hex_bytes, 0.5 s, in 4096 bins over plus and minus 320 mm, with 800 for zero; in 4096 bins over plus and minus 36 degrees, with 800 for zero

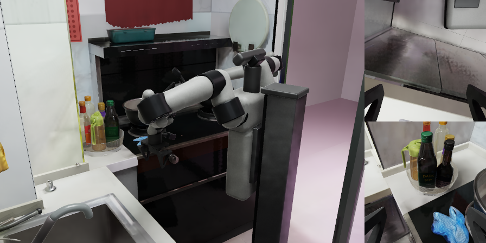R -83 440 1582, -94 34 -6, -6 0 100, 89. L -113 629 1241, -2 100 3, 76 4 -65, 89. Base. Camera 725, 0 34 94, 100 0 0

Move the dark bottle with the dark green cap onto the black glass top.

8008008008008008000208008008008008008000218A580186B
